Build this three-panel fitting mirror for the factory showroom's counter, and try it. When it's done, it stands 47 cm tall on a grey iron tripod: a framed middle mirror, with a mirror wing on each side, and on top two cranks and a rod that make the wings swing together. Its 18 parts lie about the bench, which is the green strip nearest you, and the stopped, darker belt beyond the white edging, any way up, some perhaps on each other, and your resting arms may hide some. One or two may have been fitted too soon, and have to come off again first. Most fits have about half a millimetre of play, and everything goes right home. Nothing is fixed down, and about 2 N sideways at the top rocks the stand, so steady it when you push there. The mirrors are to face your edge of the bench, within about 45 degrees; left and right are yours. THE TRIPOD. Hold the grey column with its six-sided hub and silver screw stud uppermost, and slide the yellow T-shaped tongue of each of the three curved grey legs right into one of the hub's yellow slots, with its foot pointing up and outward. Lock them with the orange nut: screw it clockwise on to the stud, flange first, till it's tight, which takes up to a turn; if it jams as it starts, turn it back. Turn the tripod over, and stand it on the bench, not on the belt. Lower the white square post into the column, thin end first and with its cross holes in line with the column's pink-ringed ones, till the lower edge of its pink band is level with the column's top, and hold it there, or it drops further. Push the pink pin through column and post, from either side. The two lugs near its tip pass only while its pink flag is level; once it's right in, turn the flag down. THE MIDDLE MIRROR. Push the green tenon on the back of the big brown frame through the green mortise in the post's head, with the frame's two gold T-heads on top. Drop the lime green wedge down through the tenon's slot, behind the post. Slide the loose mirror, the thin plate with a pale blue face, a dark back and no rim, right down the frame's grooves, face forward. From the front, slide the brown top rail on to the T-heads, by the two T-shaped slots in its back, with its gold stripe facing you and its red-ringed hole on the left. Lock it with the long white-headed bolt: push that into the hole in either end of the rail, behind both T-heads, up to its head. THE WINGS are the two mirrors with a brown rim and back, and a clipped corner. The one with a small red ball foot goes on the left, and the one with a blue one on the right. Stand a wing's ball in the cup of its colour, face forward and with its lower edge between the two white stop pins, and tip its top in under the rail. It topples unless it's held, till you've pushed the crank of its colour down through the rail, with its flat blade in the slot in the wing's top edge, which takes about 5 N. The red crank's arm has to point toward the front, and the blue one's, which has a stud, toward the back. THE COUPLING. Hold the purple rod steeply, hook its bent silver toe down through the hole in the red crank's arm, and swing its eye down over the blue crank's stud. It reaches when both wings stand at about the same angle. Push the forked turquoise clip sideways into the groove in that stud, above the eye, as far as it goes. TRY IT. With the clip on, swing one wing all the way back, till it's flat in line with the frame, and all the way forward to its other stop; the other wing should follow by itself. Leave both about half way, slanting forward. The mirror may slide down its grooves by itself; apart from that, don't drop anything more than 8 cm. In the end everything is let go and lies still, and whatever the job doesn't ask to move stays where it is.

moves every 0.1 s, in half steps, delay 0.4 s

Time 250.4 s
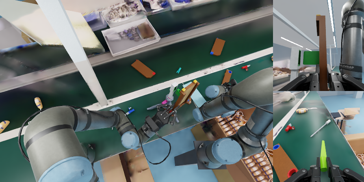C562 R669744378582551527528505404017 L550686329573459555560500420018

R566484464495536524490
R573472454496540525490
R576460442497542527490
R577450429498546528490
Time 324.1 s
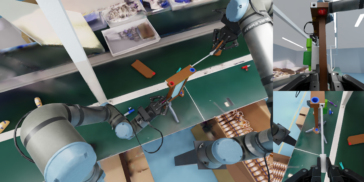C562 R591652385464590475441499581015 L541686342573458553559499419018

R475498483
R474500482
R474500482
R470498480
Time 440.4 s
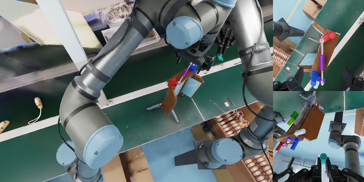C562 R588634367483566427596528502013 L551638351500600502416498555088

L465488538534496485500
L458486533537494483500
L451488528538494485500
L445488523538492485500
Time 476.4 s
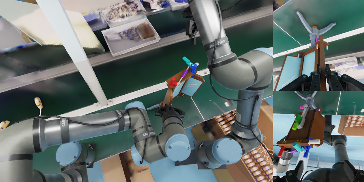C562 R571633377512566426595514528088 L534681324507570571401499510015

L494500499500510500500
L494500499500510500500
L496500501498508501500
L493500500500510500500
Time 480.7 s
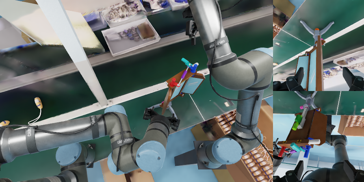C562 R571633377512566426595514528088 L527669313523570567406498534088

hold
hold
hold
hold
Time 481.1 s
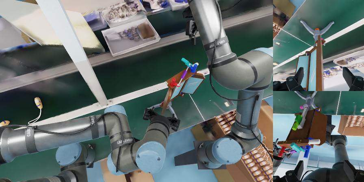C562 R571633377512566426595514528088 L527668313523570567406498534088

hold
hold
hold
hold
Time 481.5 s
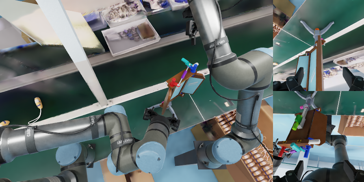C562 R571633377512566426595514528088 L527668313523570567406498534088

hold
hold
hold
hold
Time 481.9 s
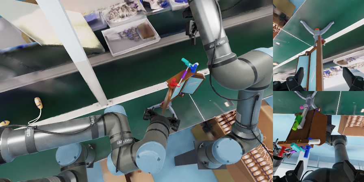C562 R571633377512566426595514528088 L527668313523570567406498534088

done
